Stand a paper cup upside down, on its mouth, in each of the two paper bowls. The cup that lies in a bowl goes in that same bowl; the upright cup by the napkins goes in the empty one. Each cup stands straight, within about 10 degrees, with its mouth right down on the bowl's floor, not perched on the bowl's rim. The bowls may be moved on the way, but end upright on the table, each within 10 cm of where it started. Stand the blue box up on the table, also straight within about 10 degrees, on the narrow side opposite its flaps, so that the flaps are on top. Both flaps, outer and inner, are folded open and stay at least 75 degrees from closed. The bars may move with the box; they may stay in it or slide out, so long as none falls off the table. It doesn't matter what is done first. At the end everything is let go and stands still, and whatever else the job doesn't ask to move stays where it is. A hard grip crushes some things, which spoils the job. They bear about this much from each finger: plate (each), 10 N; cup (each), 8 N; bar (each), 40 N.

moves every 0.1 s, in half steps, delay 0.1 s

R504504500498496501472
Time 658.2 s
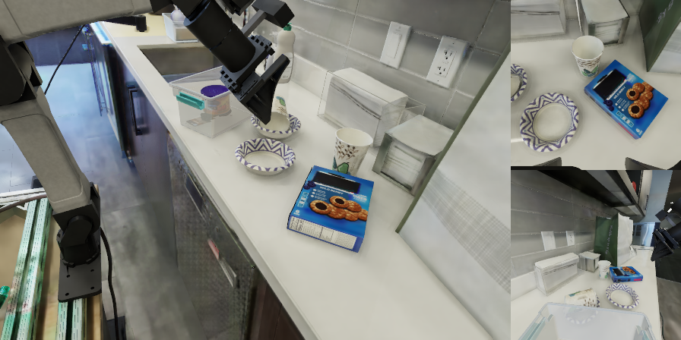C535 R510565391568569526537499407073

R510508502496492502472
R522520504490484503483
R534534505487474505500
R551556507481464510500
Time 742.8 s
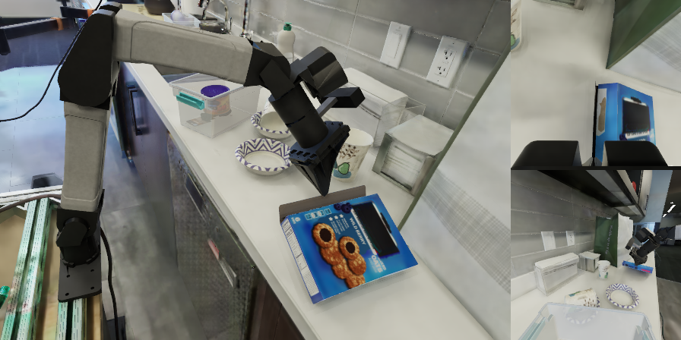C535 R544590368565576495541460418001

R518454452490498498500
R519464454489498501500
R518472457490498503500
R519474458490498503500
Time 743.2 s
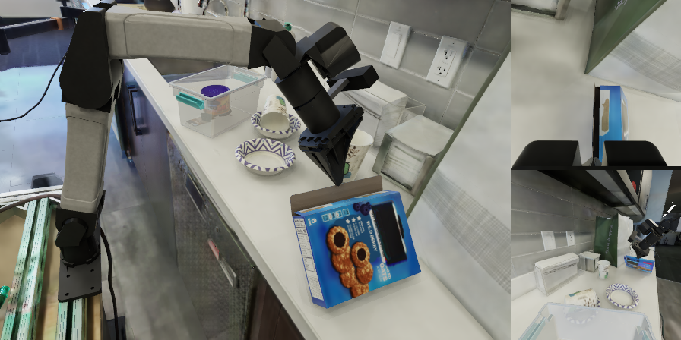C535 R547581362567574492539456419001

R516476462490496503500
R514476466489496501500
R512478471489496501500
R511478474491496500500
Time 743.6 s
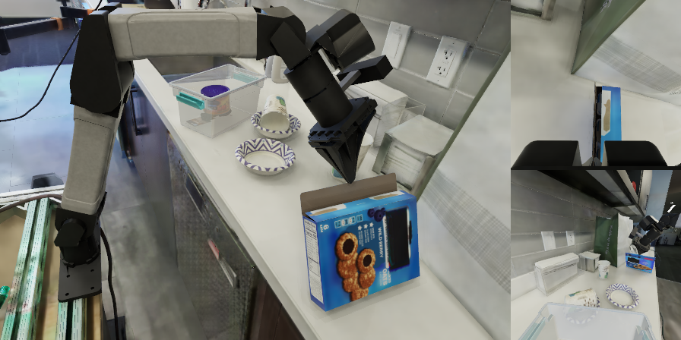C535 R549576357567573490539453421001

R511484478491496500500
R509490479493498499500
R508498485
R509502486
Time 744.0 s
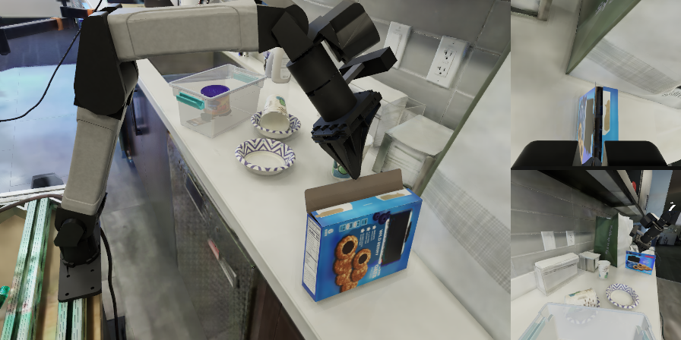C535 R549574356568573489540451422001

R510502488
R510502488
R510500488
R509502486
R508502489
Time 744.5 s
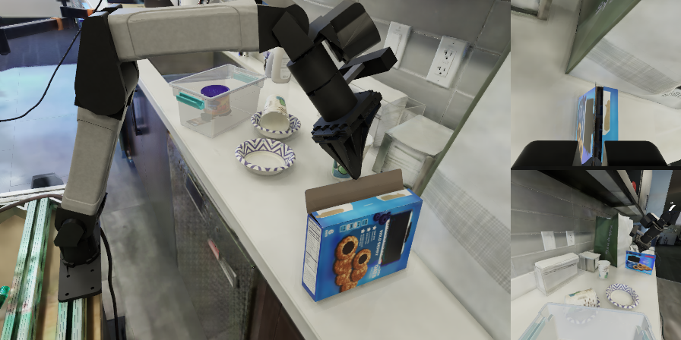C535 R550573355568573489540451423001

R505502493
R505502497
R505502497
R506502499
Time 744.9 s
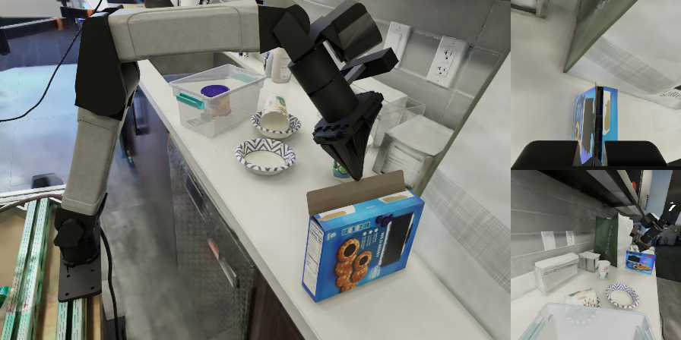C535 R550573354568573488540450423001

R504502500
R503502501
R504502503
R504502503
R504502503
R502502504
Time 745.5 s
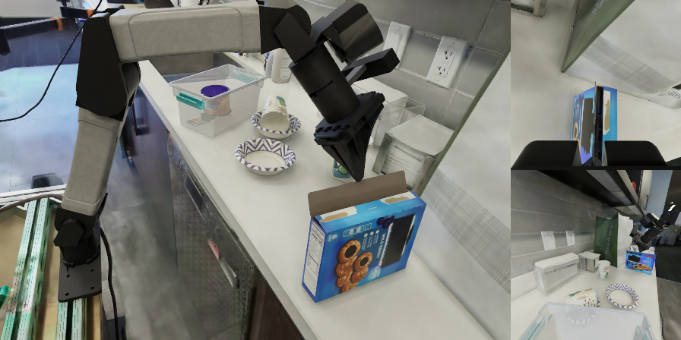C535 R550573354568572487540449423001

hold
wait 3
R502502499
R503504494
R507504487
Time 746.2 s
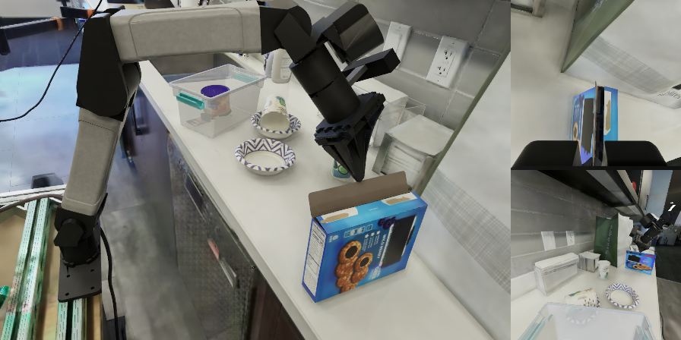C535 R550573354568572487539449423001

R509504482
R507506483
R506506486
R503508489500496504500
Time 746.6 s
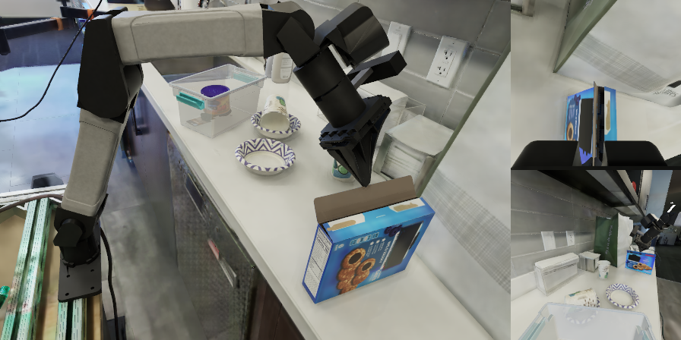C535 R552573351569571486537449423001

R505508488500496504500
R502510492500496504500
R500512496501496506500
R497512499501496506500
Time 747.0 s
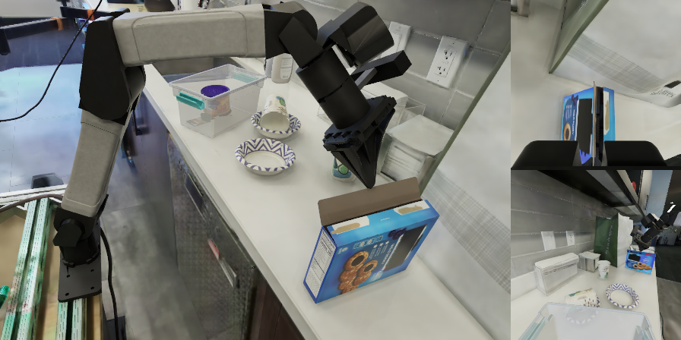C535 R553573349569570485537448423001

R496512500501496506500
R494514501501496506500
R494514501501496506500
R494514501501496506540
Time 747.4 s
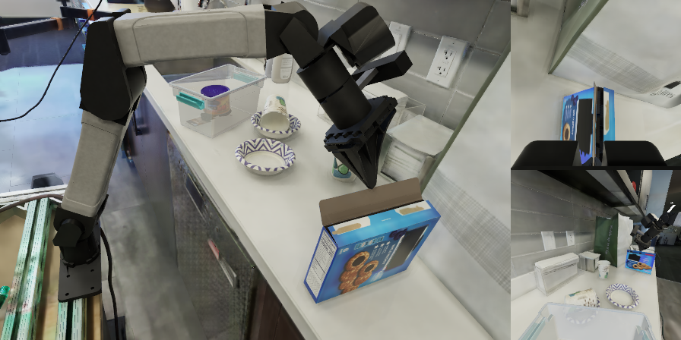C535 R554573349570570486537448423001

R494512501501498506540
R494512501501498506540
R490504498500500504523
R489498497499502503506
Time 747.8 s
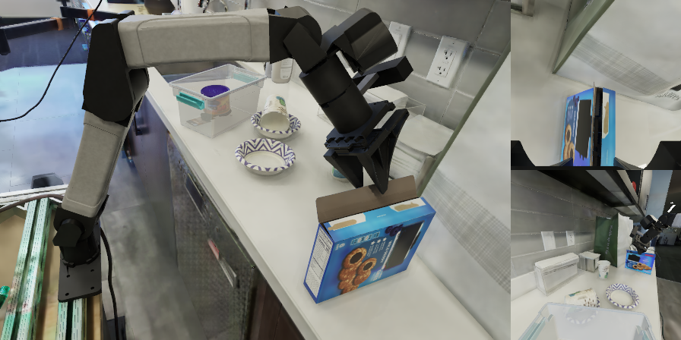C535 R554575350568572488540450423049

R491494496
R494494497
R494492497
R496490497
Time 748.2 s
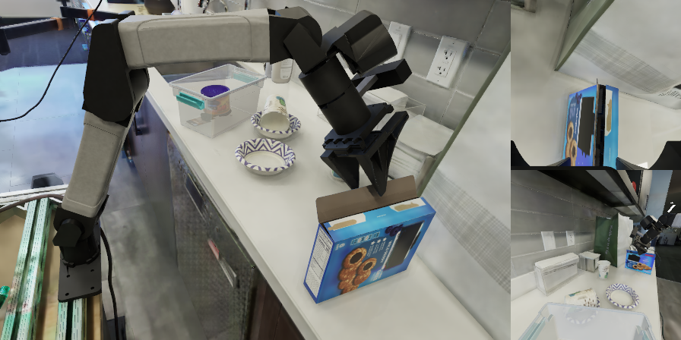C535 R553576350567573488541451423052

R499490498
R499488498
R500488500
R500488500
R502488499
R502488499
R502490499
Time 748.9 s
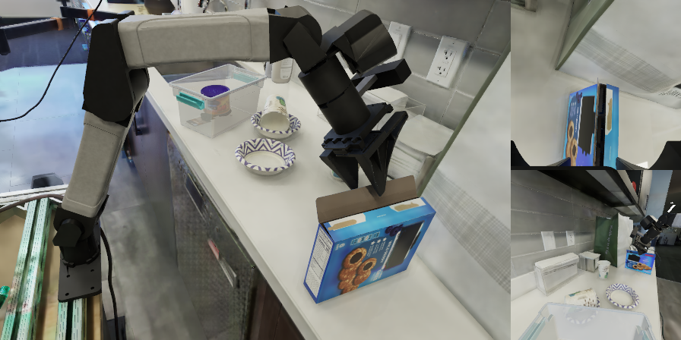C535 R553575350567573488541451423052

R499496498
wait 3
R498506501
R498512505
R498524510503502501500
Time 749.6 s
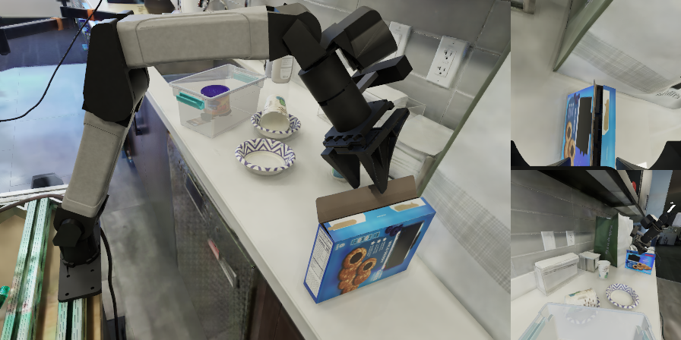C535 R553574349567573488540450423052

R499532514505502502500
R500524513506504499500
R505512513506504494500
R507506514505502493500
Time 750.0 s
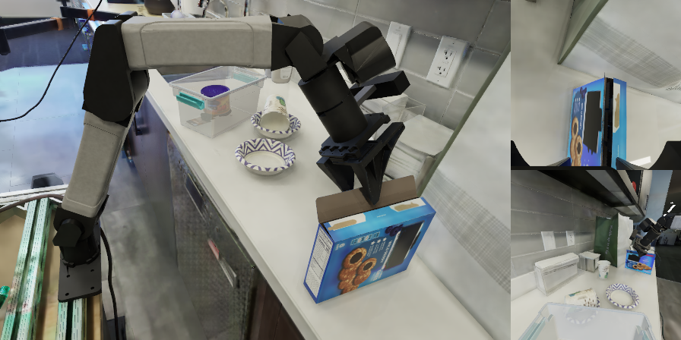C535 R552580349564576487540453422052

R507510517505502493500
R505510518505502493500
R506508520505500493500
R507504521504500491500
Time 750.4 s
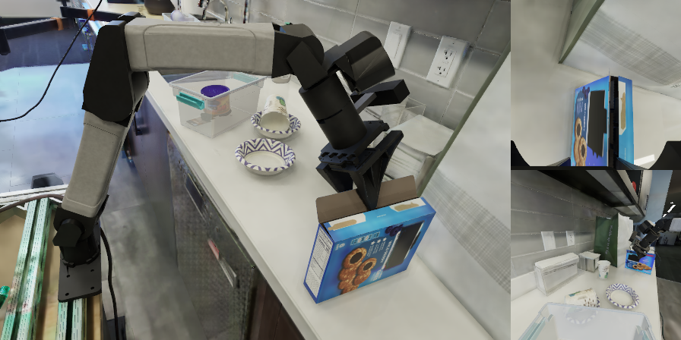C535 R552584350563577487539455420052

R506496520504500491500
R505492518502500492500
R506488515502500492500
R505488513502498492500
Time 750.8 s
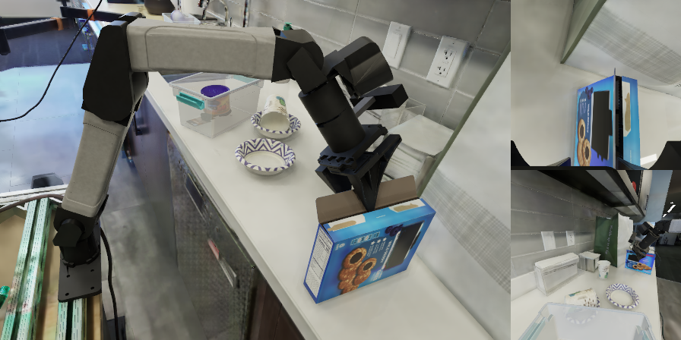C535 R552585350563577487539455420052

R505488513502498492500
R505488513502498492500
R505490513502498492500
R503494510
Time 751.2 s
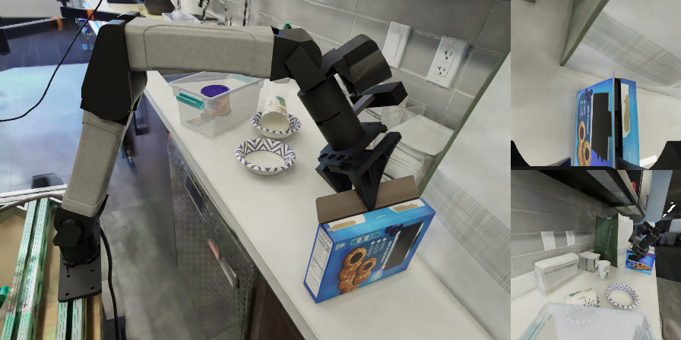C535 R552583352565575488538454419052

R503498505
hold
hold
R498504501
